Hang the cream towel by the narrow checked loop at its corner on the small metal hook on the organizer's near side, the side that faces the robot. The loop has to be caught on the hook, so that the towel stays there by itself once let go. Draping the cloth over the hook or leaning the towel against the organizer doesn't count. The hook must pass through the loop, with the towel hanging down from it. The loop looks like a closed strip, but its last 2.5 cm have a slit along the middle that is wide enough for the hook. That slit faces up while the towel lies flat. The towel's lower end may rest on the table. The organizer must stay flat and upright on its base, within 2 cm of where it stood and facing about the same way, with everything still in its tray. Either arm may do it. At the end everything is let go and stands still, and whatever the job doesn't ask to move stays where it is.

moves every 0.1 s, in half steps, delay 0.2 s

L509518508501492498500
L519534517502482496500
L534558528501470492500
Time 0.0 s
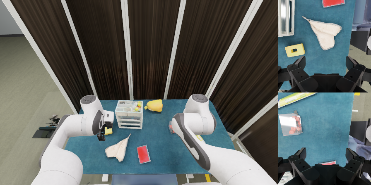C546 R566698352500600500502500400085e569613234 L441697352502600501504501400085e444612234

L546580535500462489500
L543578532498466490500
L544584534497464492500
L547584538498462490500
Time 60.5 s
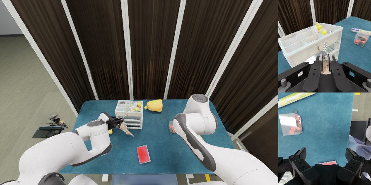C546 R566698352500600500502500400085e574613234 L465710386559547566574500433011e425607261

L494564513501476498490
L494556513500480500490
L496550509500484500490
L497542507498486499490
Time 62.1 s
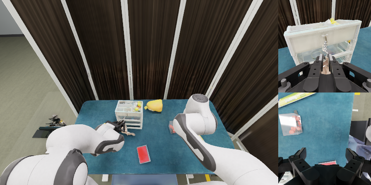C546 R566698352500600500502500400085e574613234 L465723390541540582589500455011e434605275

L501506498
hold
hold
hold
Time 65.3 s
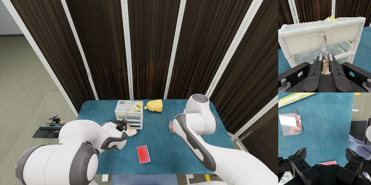C546 R566698352500600500502500400085e574613234 L467727394541540582589501455011e439606282

L504510506
L502508505
L498506504
L497502503
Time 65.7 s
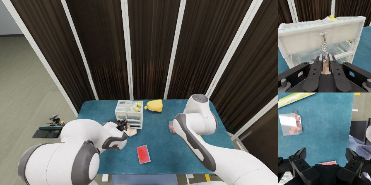C546 R566698352500600500502500400085e574613234 L468728395541541581589500455011e440606283

L496498500
L496496500
L498496499
L498496499
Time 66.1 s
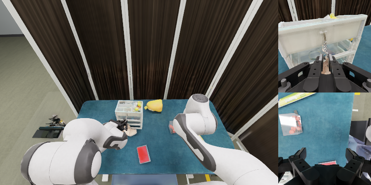C546 R566698352500600500502500400085e574613234 L468728395541541581589500455011e441606284

L501496498
L501496498
L501496498
L501496498
L501496498
L501496498502502501525
L501496498502502501525
L501496498502502501525
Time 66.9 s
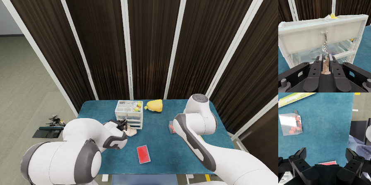C546 R566698352500600500502500400085e574613234 L468728395541541581589500455011e441606284

L501498498500502500515
hold
hold
hold
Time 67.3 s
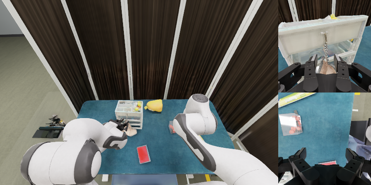C546 R566698352500600500502500400085e574613234 L468728395541541582589500455036e441606284

hold
hold
hold
hold
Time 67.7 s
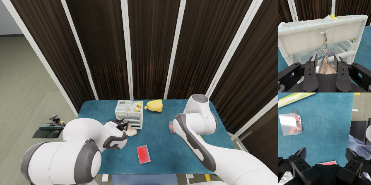C546 R566698352500600500502500400085e574613234 L468728395541541581589500455036e441606284

hold
L496482489497498501500
L491468481495498502500
L485444465489500504540
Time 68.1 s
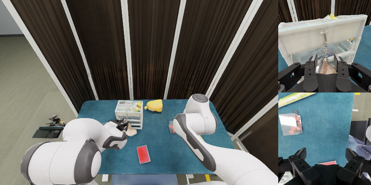C546 R566698352500600500502500400085e574613234 L468728395541541581589500454036e440606283

L480424454489500506540
L478410449487500505540
L480404446489500504535
L487416451490500502522
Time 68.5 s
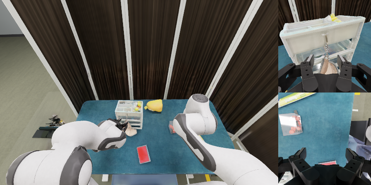C546 R566698352500600500502500400085e574613234 L464721391539549578589501455063e433606274

L490432457493500501509
L499462467
L507486475
L511502481
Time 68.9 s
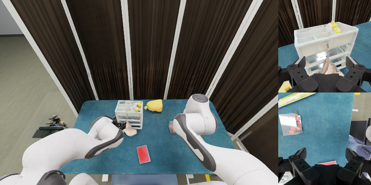C546 R566698352500600500502500400085e574613234 L461709386538551577590501456084e424607261

L511508485
L509508489
L509506489
L506506492
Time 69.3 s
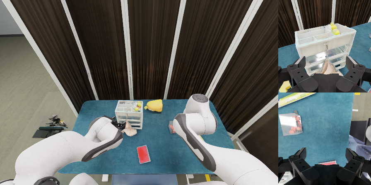C546 R566698352500600500502500400085e574613234 L461709385538552577589500455084e422608259

L504504495
hold
hold
hold
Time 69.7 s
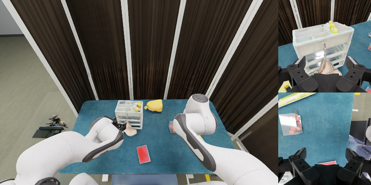C546 R566698352500600500502500400085e574613234 L462709384539553576589500455084e422608259

hold
hold
hold
hold
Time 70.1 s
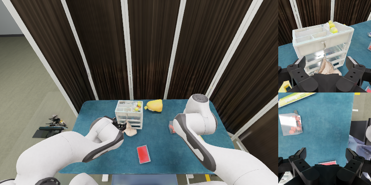C546 R566698352500600500502500400085e574613234 L462709384539553576589500455084e422608259

hold
hold
hold
hold
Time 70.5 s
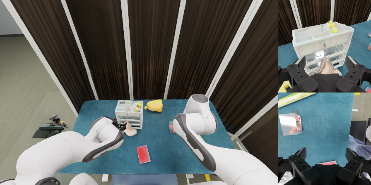C546 R566698352500600500502500400085e574613234 L462709384539553576589500455084e422608259

hold
hold
hold
hold
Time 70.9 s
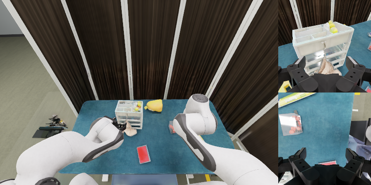C546 R566698352500600500502500400085e574613234 L462709384539553576589500455084e422608259

done
